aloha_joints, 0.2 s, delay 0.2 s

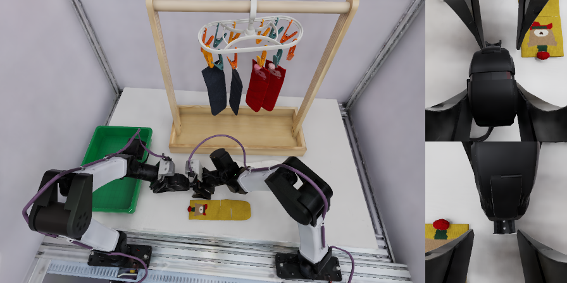R joints 46 116 56 18 -39 -29, 248 85 29, -5 86 -51, 100 5 -1, 53. L joints -6 90 41 -28 57 75, 251 158 66, 6 -85 -52, -100 -5 -3, 44. Camera -107 -13 889, 56 4 -83, 6 -100 -1
[-0.097, 1.562, 0.709, -0.480, 0.987, 1.315, 0.51, 0.797, 2.016, 0.978, 0.308, -0.687, -0.498, 0.61]

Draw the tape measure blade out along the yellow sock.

[-0.090, 1.633, 0.669, -0.419, 0.992, 1.326, 0.00, 0.808, 2.050, 0.995, 0.325, -0.674, -0.483, 0.62]
